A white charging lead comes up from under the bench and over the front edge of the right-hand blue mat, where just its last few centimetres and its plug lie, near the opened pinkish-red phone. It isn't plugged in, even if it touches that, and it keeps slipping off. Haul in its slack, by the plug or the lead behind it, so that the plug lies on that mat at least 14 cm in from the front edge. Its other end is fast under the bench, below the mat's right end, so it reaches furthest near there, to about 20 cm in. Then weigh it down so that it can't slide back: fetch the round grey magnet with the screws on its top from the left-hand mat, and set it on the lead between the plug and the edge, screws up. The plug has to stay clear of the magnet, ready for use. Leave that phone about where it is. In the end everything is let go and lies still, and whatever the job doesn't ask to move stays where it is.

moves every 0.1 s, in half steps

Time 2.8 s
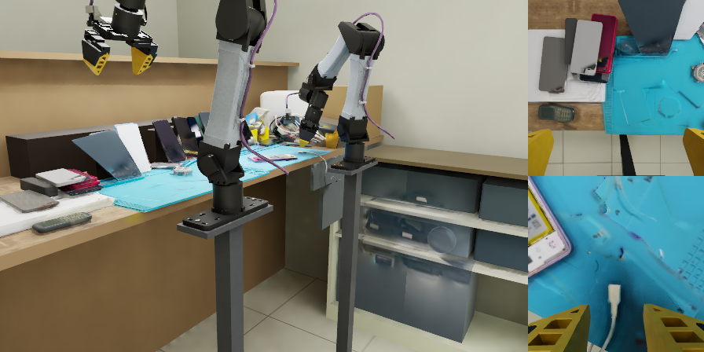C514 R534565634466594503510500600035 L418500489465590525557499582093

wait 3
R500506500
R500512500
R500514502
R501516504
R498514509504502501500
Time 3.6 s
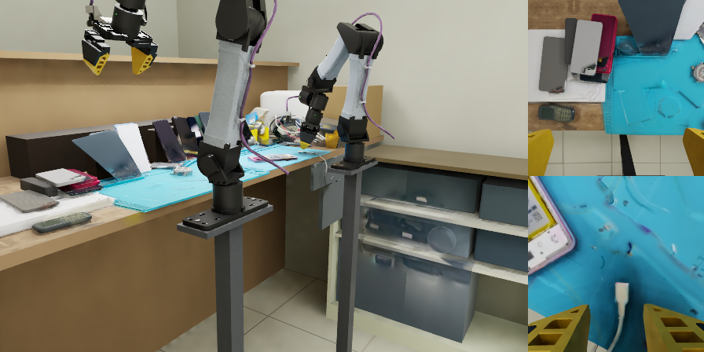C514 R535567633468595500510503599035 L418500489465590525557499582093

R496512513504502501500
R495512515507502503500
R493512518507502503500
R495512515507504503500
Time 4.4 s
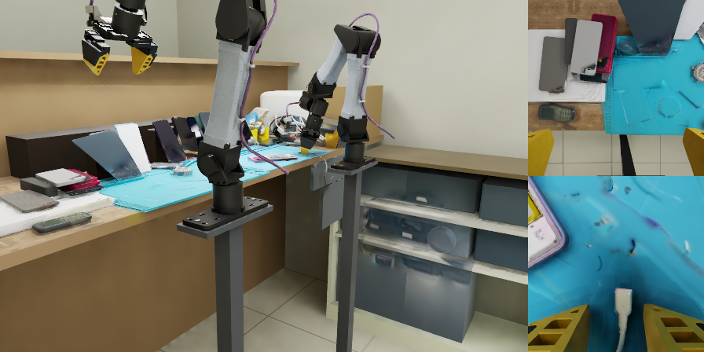C514 R535572632468595500510503599035 L418500489465590525557499582093

R495510515507502503500
R493512516506502501500
R500500500500500500500
R500500500
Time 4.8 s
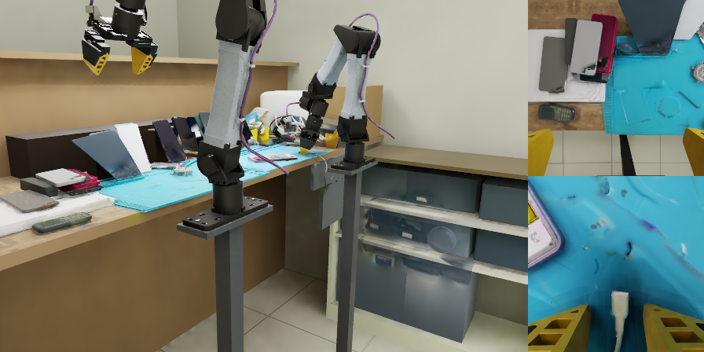C514 R535572633467594501510503599035 L418500489465590525557499582093

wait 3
R498498502
R500498502500500500465
R498498502500500500465
R498498502502500500486
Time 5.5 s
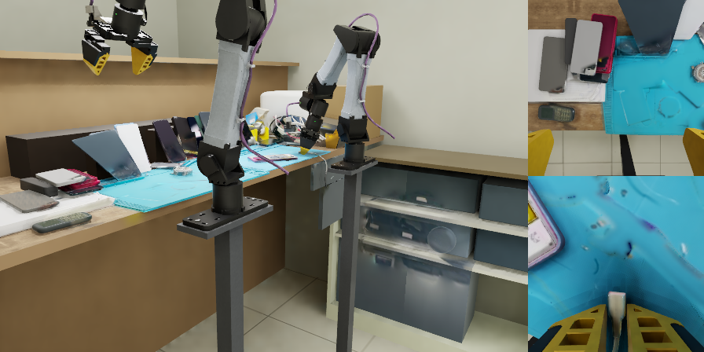C514 R535572633467594501510503599011 L418500489465590525557499582093

R500498502502500500491
R500498502500500500491
R500498502502500500491
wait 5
R501484506
R502470512
R491466535502512500490
R479466559504524501490
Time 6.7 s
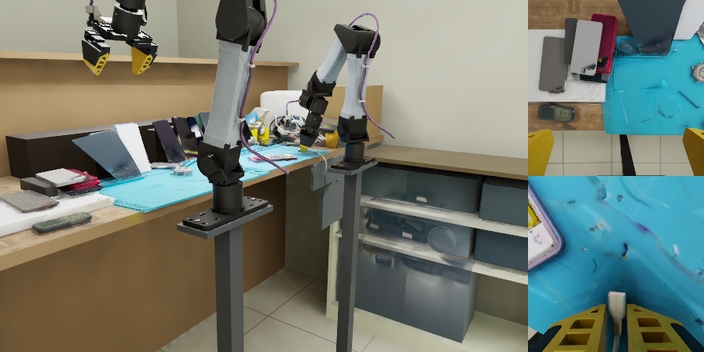C514 R534569635467594501511503599011 L418500489465590525557499582093

R467478578504538501490
R464494585502546498490
R461502591502552498490
R453500601506554499490
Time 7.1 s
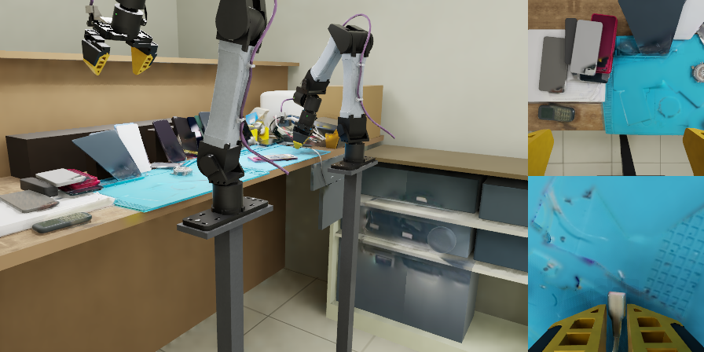C514 R530569645469595505531505595011 L418500489465590525557499582093

R450496606510552500490
R451496604513552502490
R460500586513540502490
R469506569511528502490
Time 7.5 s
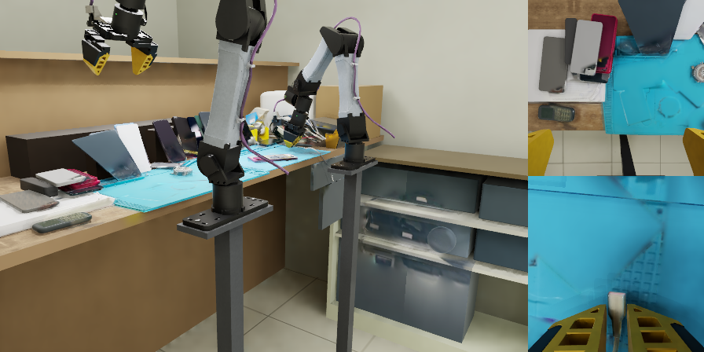C514 R524570655471595511548504588011 L418500489465590525557499582093

R478512555510518500490
R479516549510512500490
R482508542511508502490
R481500538513506504490
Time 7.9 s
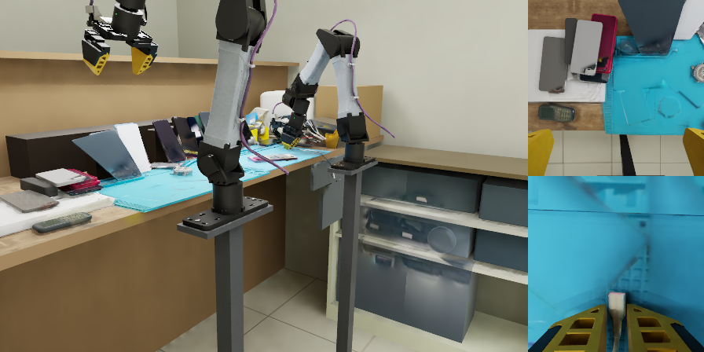C514 R523572659472595513553504585011 L418500489465590525557499582093

R486500531511504502490
R487500527511504502490
R489500525508504500490
R489500525508504500490
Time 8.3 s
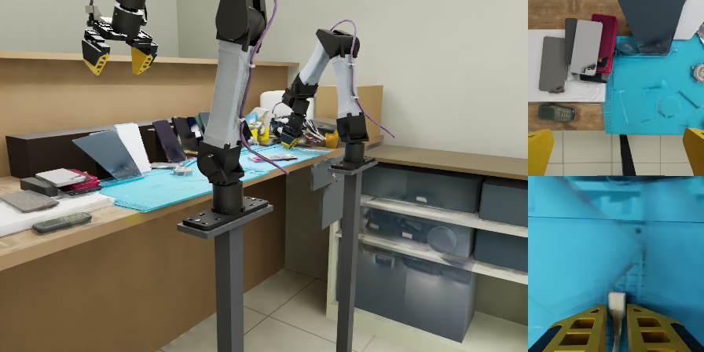C514 R522572660472595514553503584011 L418500489465590525557499582093

R490500522508502500490
R493500516506502501490
R496500509
hold
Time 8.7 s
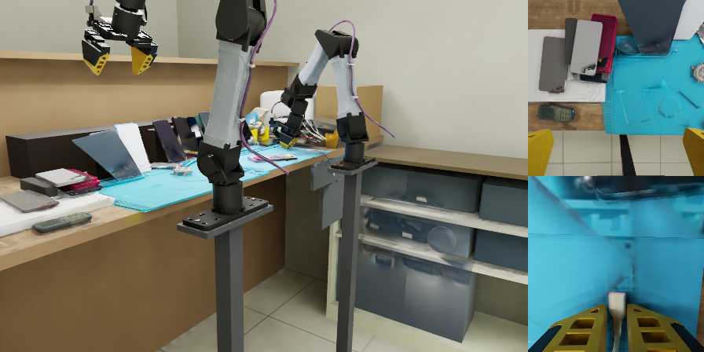C514 R521572663471594517554501584011 L418500489465590525557499582093

hold
hold
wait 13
R502500498500500498521
R502500498500500498521
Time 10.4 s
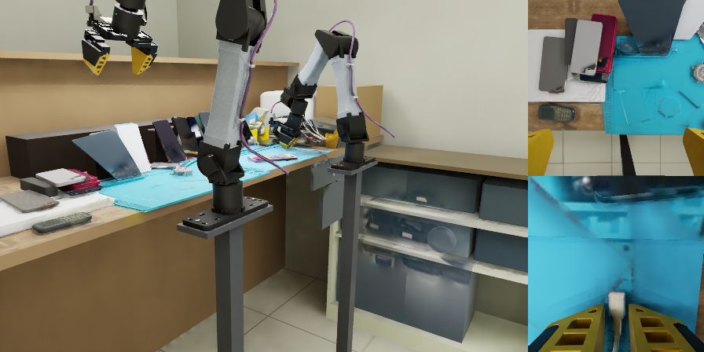C514 R521572663471594518554500584021 L418500489465590525557499582093

R502500498500500498517
hold
hold
hold
R504482497
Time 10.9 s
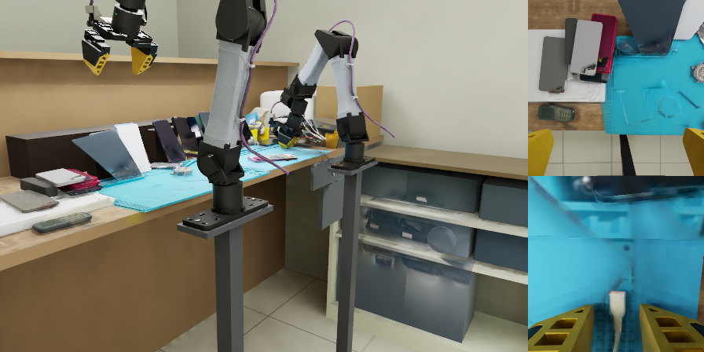C514 R521572663472594518554500584030 L418500489465590525557499582093

R505464495
R505430493
R507398493
R490384469505498505500
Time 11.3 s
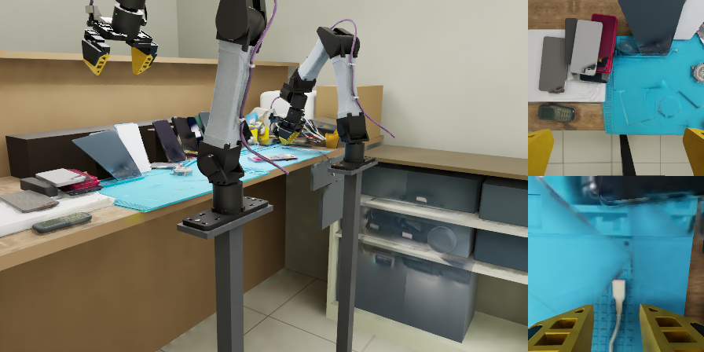C514 R521565663473595517554501584030 L418500489465590525557499582093

R474390444505496505500
R447430400501492506510
R426464376499492504510
R417486364499492506512
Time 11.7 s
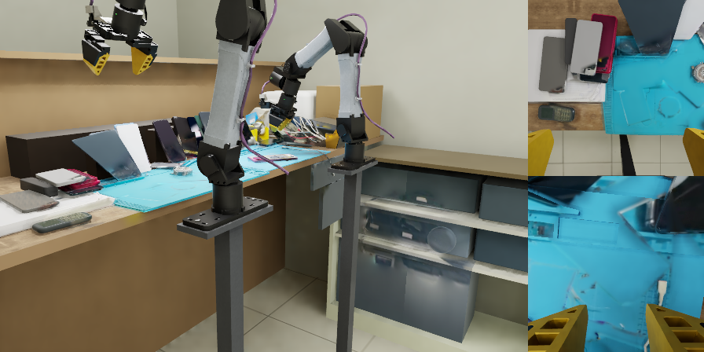C514 R510553648469594516547500589040 L418500489465590525557499582093

R421498361499496504508
R423496371502500508511
R417490382506504511508
R412486387507504513511
